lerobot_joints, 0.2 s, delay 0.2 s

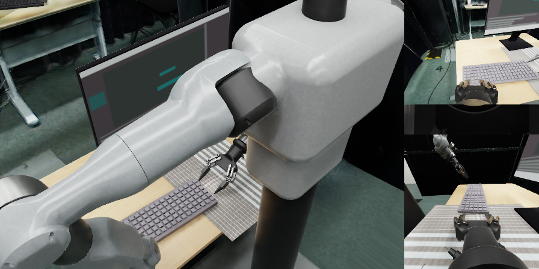R joints -38 51 -47 61 27 29 -38, 308 -22 15, 0 88 -47, 100 0 0, 81. L joints 26 -9 82 -106 -69 -22 -27, 258 356 91, 64 -13 -76, -20 -98 0, 40. Camera -330 579 1044, 55 -50 -67, -68 -74 -1
{"right_j1.pos": -38.2, "right_j2.pos": 50.7, "right_j3.pos": -46.9, "right_j4.pos": 61.1, "right_j5.pos": 26.8, "right_j6.pos": 29.2, "right_j7.pos": -38.2, "right_grip.pos": 90, "left_j1.pos": 26.4, "left_j2.pos": -9.4, "left_j3.pos": 82.4, "left_j4.pos": -106.4, "left_j5.pos": -69.2, "left_j6.pos": -21.7, "left_j7.pos": -27.3, "left_grip.pos": 44}

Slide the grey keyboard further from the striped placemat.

{"right_j1.pos": -40.0, "right_j2.pos": 50.0, "right_j3.pos": -46.7, "right_j4.pos": 63.3, "right_j5.pos": 26.3, "right_j6.pos": 27.9, "right_j7.pos": -34.4, "right_grip.pos": 90, "left_j1.pos": 23.6, "left_j2.pos": -7.5, "left_j3.pos": 80.9, "left_j4.pos": -108.2, "left_j5.pos": -66.3, "left_j6.pos": -17.4, "left_j7.pos": -23.2, "left_grip.pos": 45}
